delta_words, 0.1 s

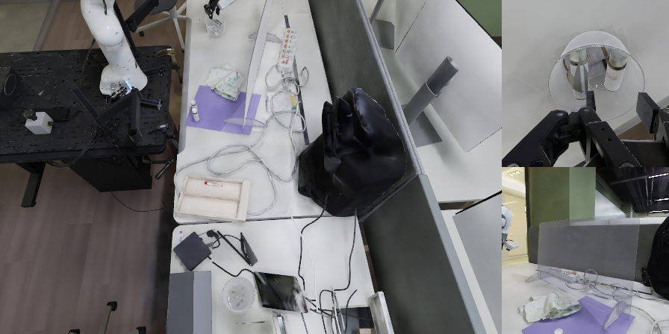R -198 1029 1449, -19 96 19, -70 0 -72, 46. Camera 1150, 0 89 45, 100 0 0

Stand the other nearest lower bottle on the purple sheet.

R down 11 away 2 tipnear 5 cw 1 tipleft 2 close 17
